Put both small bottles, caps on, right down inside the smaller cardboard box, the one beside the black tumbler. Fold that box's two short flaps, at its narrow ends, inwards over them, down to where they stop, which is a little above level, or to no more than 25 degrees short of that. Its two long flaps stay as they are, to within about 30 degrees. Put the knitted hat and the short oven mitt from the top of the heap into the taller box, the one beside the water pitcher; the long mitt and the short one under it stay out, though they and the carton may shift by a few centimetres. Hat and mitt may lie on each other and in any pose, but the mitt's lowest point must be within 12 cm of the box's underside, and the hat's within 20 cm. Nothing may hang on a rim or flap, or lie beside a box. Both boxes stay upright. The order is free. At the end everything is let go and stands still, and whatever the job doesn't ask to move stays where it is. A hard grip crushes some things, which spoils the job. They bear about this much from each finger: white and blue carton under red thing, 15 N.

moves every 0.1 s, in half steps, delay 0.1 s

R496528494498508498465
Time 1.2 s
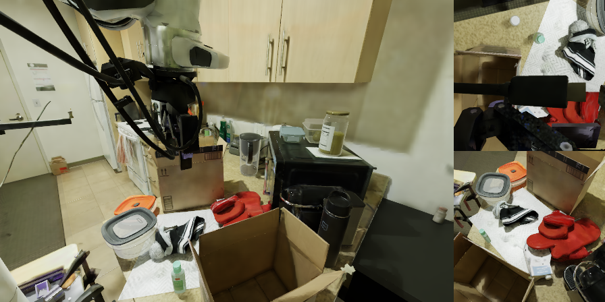C521 R476538336492599508450490586087e372467282

R489558489494514498465
R484584481492522497467
R480598476490524495476
R478600474489526493485
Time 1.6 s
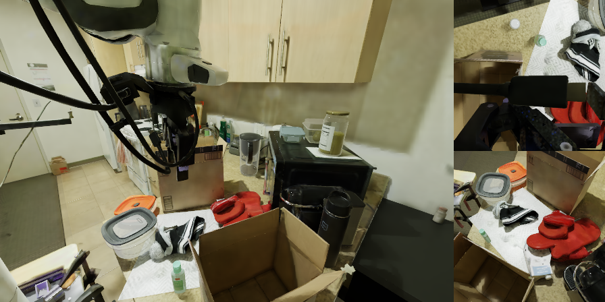C521 R476545335492599506455491589063e371467282

R476598474489526491495
R476596472489528491500
R476594472489528491500
R476592472489528491500
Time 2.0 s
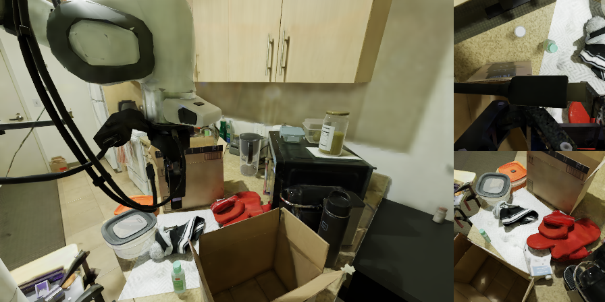C521 R473560332493600502466496594053e370467283

R476592472489526489500
R476592472487526489500
R478594472487526491500
R478594472487526491500
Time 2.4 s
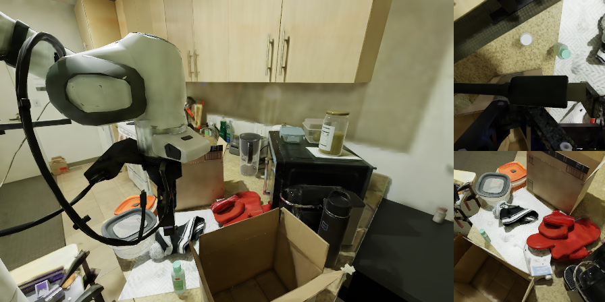C521 R470574329496600498478501598053e369467285

R482596471487526493500
R484592473489526493500
R488570479492520495500
R491560483492518495500
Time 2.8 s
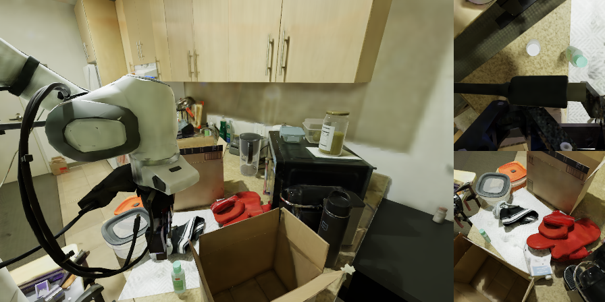C521 R466588326497600494490506599053e371466288

R495550484492516495500
R497544484492514495500
R497540484494512495500
R497534486494510495500
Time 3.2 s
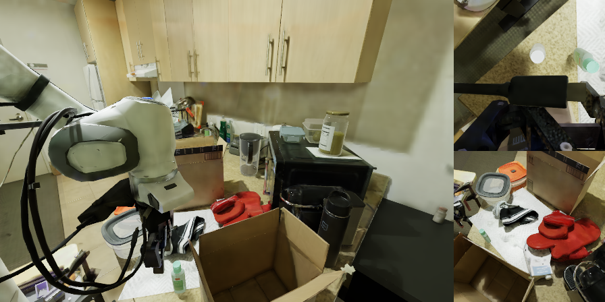C521 R465595324498600491497509600053e374465291

R497528488494508495500
R497524490494508497500
R497522490496508496500
R499522490496506496500
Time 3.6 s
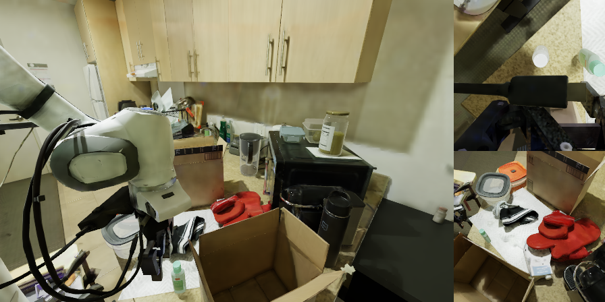C521 R464599323498599490501510599053e377464293

R499522490496506496500
R499516490496504496500
R499510492496504496500
R502506494
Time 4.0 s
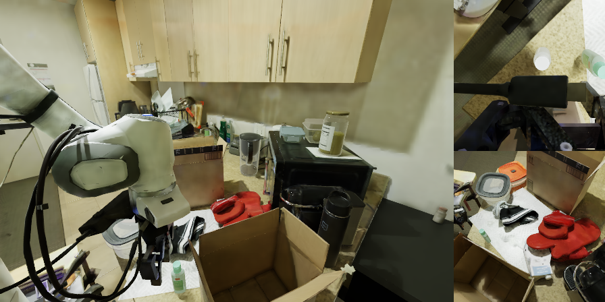C521 R464602323498599489503511599053e379464294

R502502494
R502502494
R502502494
R502502494
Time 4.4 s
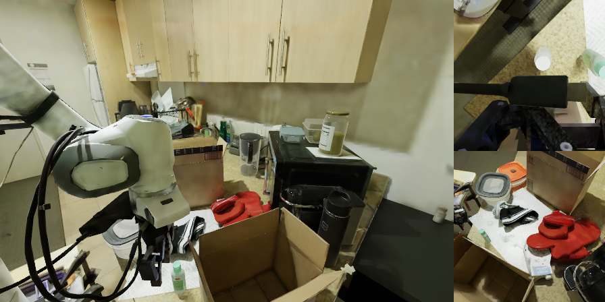C521 R464602323498599488504512599053e379464295

hold
hold
hold
hold
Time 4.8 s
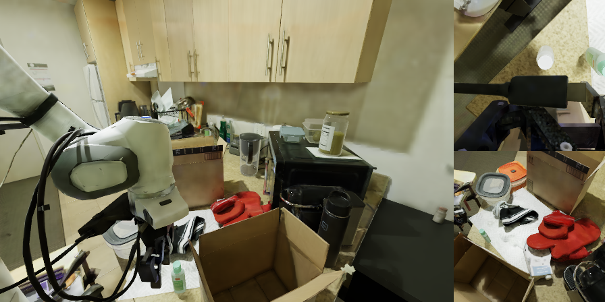C521 R464603322499599487504513599053e379464295

hold
R498528496
R495558492
R493572491
R493588489
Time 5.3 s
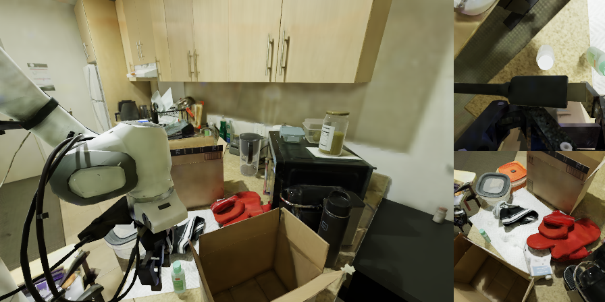C521 R464606322501599488504512599053e381463296

R495590488
R499588490
R499566492
R502558494
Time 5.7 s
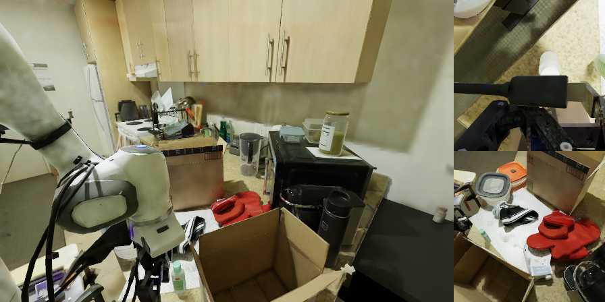C521 R462617320501599488504512599053e393463301

R506548496
R510542495
R512538495
R512534495
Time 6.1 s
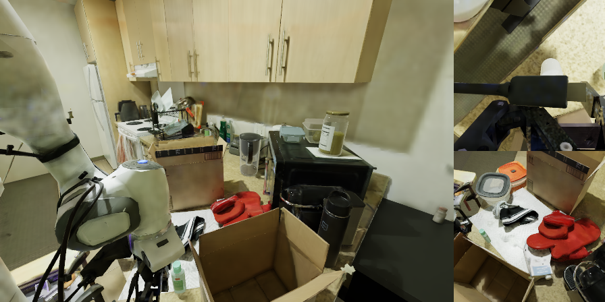C521 R461624319500599488504512599053e403464304

R512530495
R512528495
R512526495
R511526493
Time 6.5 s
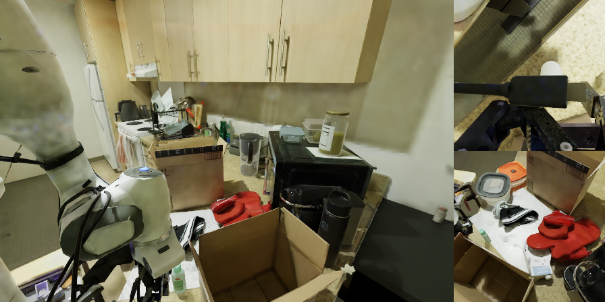C521 R461628319500599488504512599053e408466306

R513520493
R513514491
R513508491
R513506491
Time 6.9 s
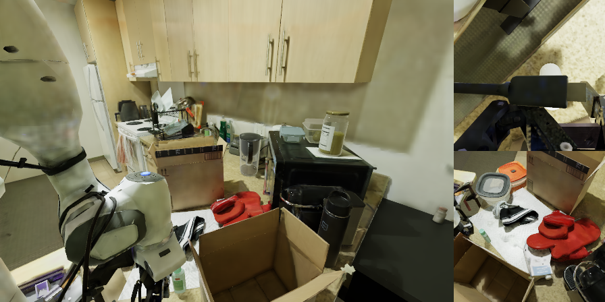C521 R461630320500599488504512599053e412467307

R513504491
R513504491
R511504491
R506502496
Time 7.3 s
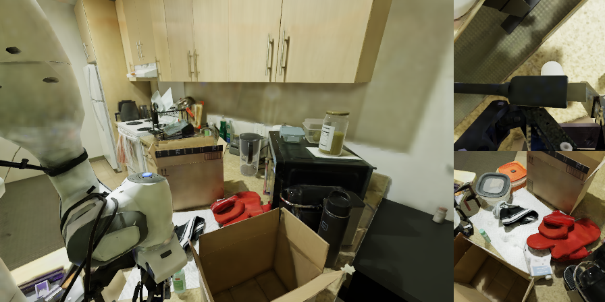C521 R462630319500599488504512599053e413467307

hold
hold
hold
hold
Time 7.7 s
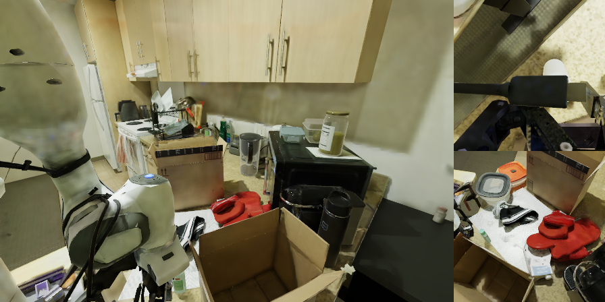C521 R463631318499599488505512599053e414467307

hold
hold
hold
hold
hold
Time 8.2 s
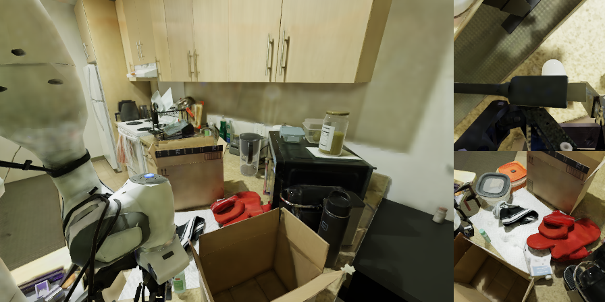C521 R463631319500599488504512599053e414467307

R500498498500500500460
R500498498500500500460
R500498498500500500460
R500498498500500500460
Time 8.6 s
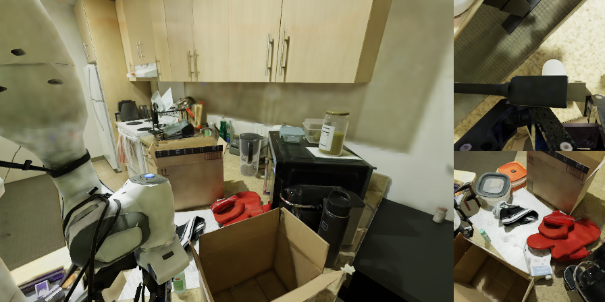C521 R463631319499599488504512599037e414467307

R500498498500500500468
R498498498500500500474
R498498500500500500474
R498498500500500500474
R498498500
R498498500
R498498500
R498500500
R500452500
R500402500
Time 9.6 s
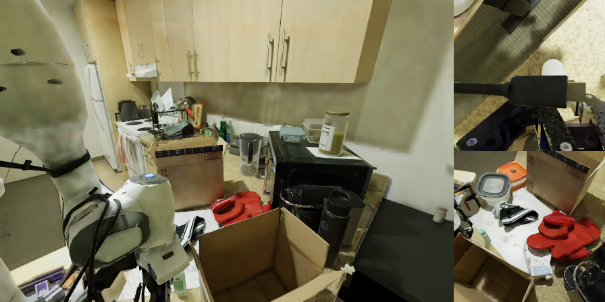C521 R463631318499599488505513599026e412467306

R504370504502482500490
R507354507502464496490
R505358508504452496490
R502366506504446496490
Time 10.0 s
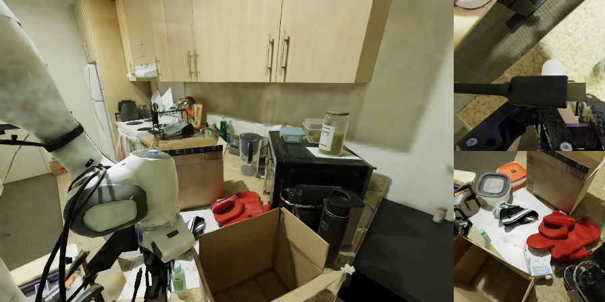C521 R465615318499599486496514599026e395464301

R504374506504444498490
R508378505504444498490
R513378507504444500490
R519376509504444500490
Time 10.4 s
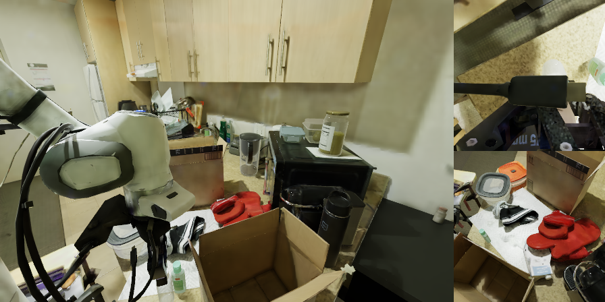C521 R466597319503599487469514594026e374465292

R523376508504444500490
R525376508504442500490
R527376508504442500490
R527376508502442500490
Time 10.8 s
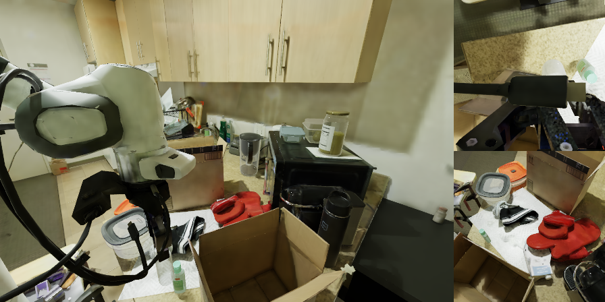C521 R468580320507599489444513582026e362469283

R533384509502444500490
R541390511502444498490
R561410513500444500490
R582428515500444500490
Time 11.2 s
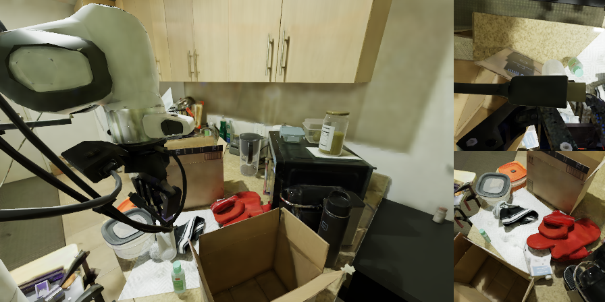C521 R471564321510599493423512562026e358473276

R571456512498460500490
R585478513496464500490
R598492516494464500490
R606496517494466500490
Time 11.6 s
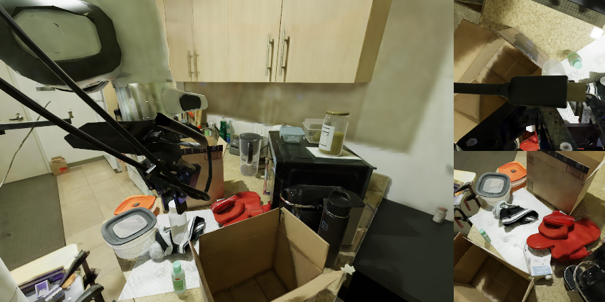C521 R478556323511599497411511544026e363471275

R620500520494464498490
R628502524496462498490
R624502524496464498490
R629502526496462498490
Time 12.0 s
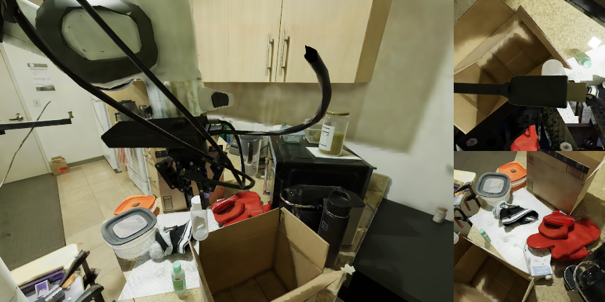C521 R489556325511599498404511526026e374467279

R631502525496460496490
R625502526498464496490
R629502526498464496490
R632502525498462496490
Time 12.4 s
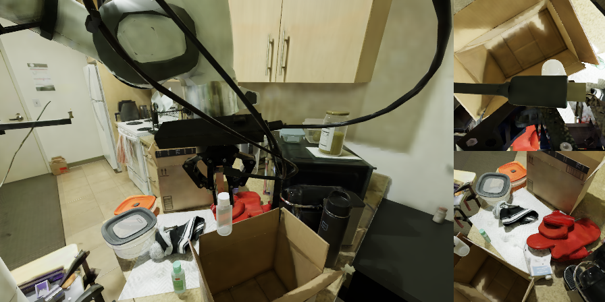C521 R502556328510599501401510508026e385464285

R626502524496464494490
R630508523496460494490
R632516525496456494490
R618516522496464494490
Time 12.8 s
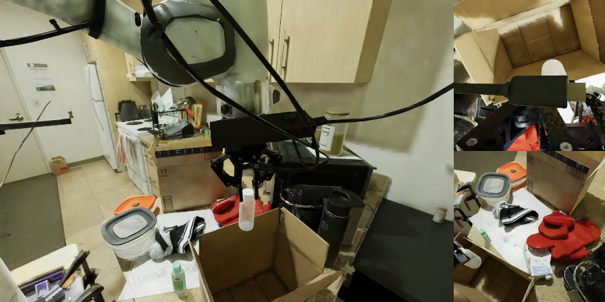C521 R514556331510599504401510489026e396464293

R600544516494476495490
R581570511494486495490
R569590508494490495490
R556602503496494494490
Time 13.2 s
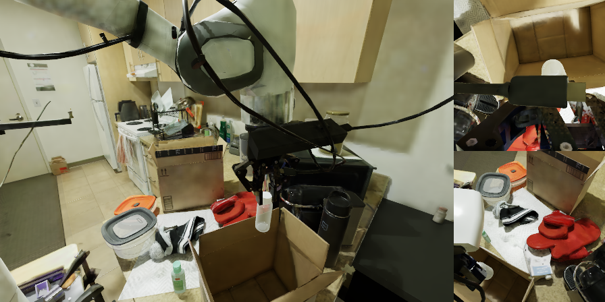C521 R523561333509599505403510476026e405465302

R546608500495496492490
R538612499495498492490
R530590496498498494490
R528590494498500494490
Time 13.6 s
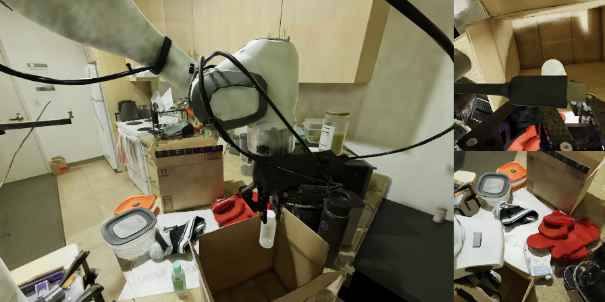C521 R526575335509599504404510474026e411467309

R528592494498500494490
R526602494497500492490
R525590492498498494490
R525594492498498494490
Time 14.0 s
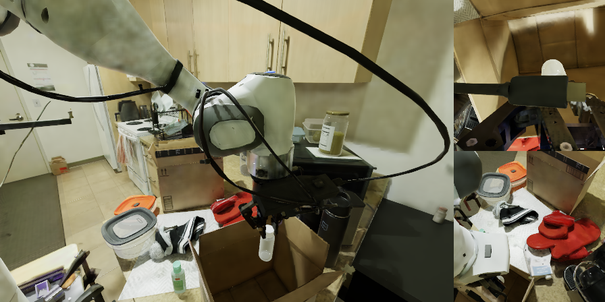C521 R527586335509599504404510475026e415469314

R525598492498498494490
R525608492498500494490
R523592492498500494490
R523598492498500494490
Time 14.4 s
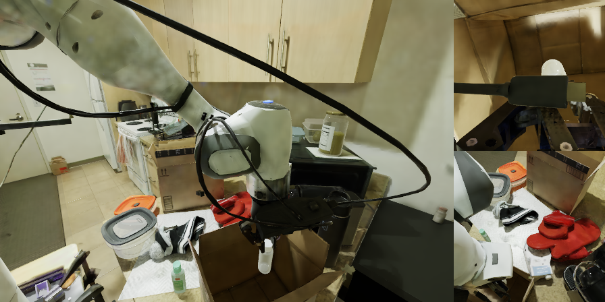C521 R527598335509599504404510475026e420472319

R523602492498498494490
R521606490498498494490
R521594488498498494490
R521590488498500494490
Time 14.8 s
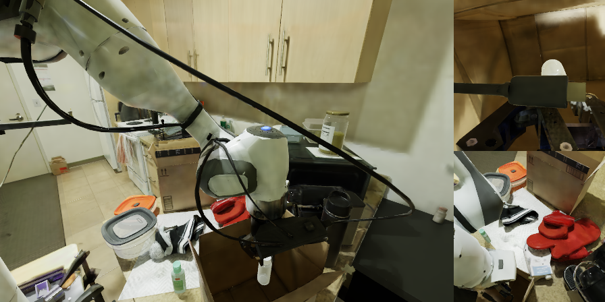C521 R527609335510599504404510474026e426476323

R521580490
R521572490
R521564490
R521556490
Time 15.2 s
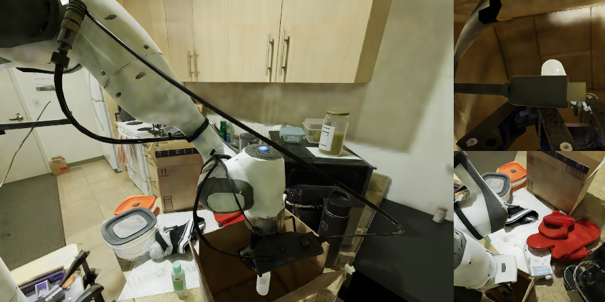C521 R527618335510599504404511475026e431480326

R523550492
R523544492
R523544492
R521542492
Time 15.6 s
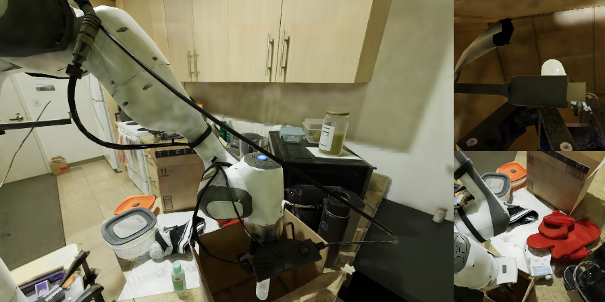C521 R527623335510599504404511475026e433482327

R521544492
R521540492
R521534492
R521528492
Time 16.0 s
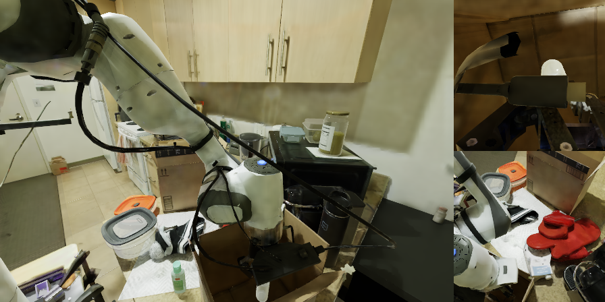C521 R527625335510599504404511475026e435483328

R521526492
R519524492
R517522493
R512518495
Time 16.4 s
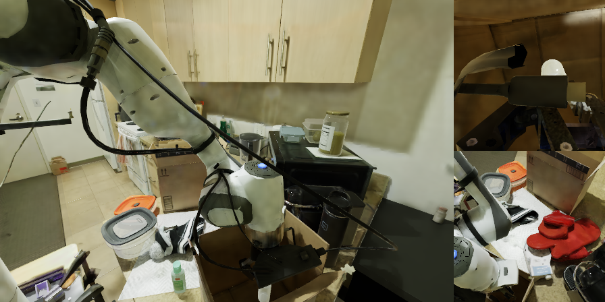C521 R528627334511599504404512475026e436484328

R508510497
hold
R498496502
R496498502
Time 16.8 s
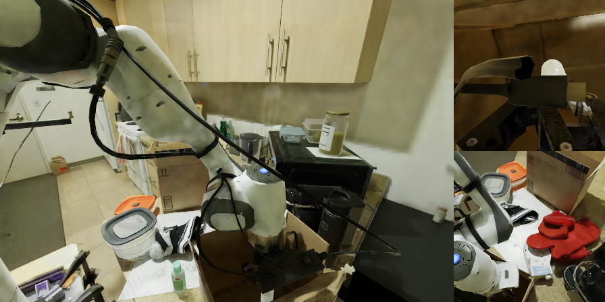C521 R530629334512599503404513474026e438486328

R496498500
R496498500
R496498500
R496498500
R496498500
R496498500
R496498500
R496498500500500500527
R496498500500500500527
R496498500500500500527
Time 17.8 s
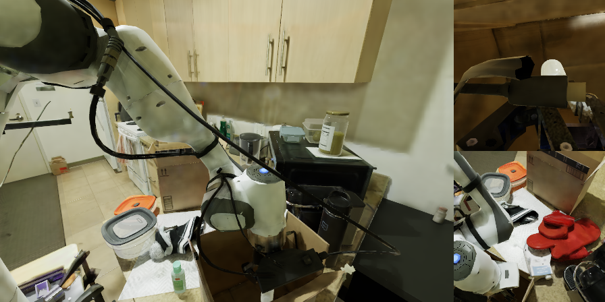C521 R530629334512599503404513474030e438486328

R496498500500500500519
R496498500500500500510
R496498500
R496498500
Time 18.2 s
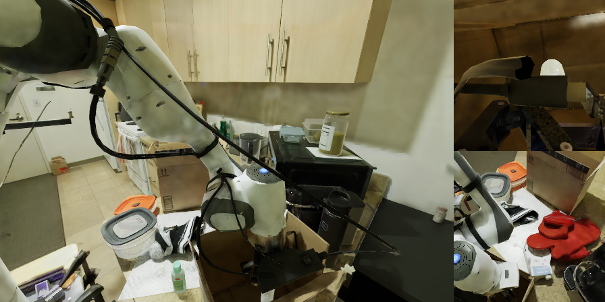C521 R530629334512599503404513474053e438486328

R496498500
R498498500
hold
hold
hold
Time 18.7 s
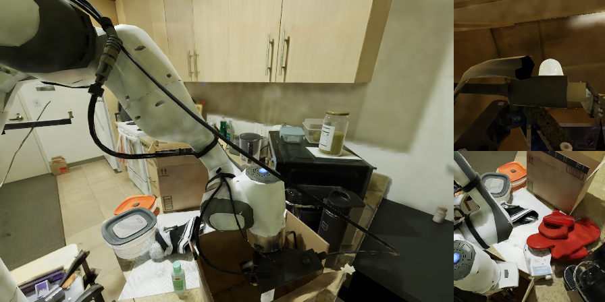C521 R530629334512599504404512474052e437485328

hold
R500452500
R500406500
R498362498
R492338497
R485330493500504506500
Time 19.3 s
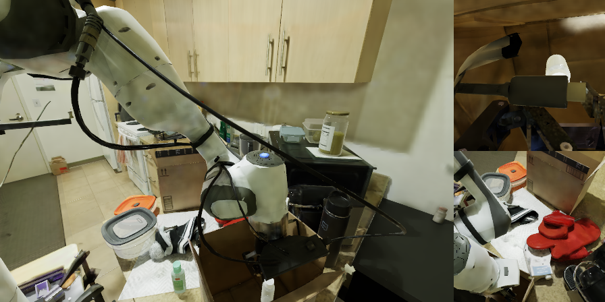C521 R532617335514599504405515472052e432481326

R481332491498504506500
R479338490498504506500
R479342490496504504500
R459376495496516504500
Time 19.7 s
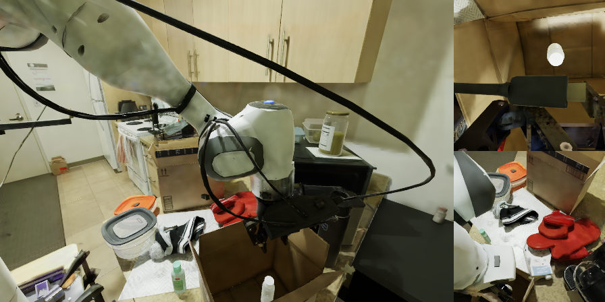C521 R531593335513599505405514472052e420471317

R440406499494526504500
R436442499492528505500
R420472503492532505500
R412488501490536505500
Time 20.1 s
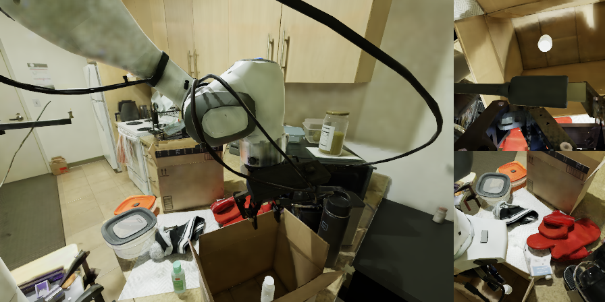C521 R524578337513599504403513480052e409466308

R402496502490540503500
R398494506492540503500
R396492506492542501500
R396490506492542501500
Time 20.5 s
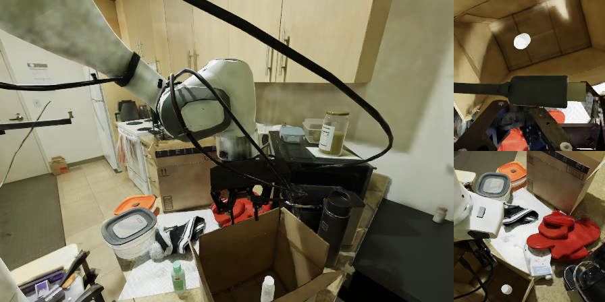C521 R510579340511599499401511496052e402464302

R398490504492542501500
R400492502492544501500
R406494500492542501500
R409502497490544499500
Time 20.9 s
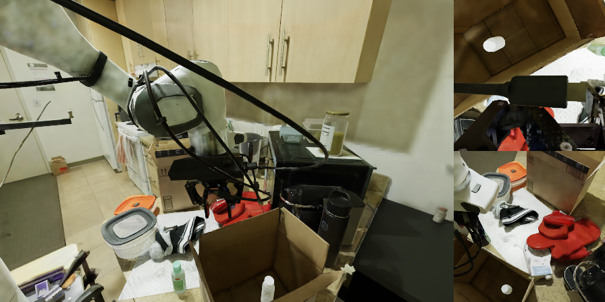C521 R495579344509599495401510513052e394463295

R411510495490546499500
R423514492488544499500
R429526490490538497500
R435536489490534497500
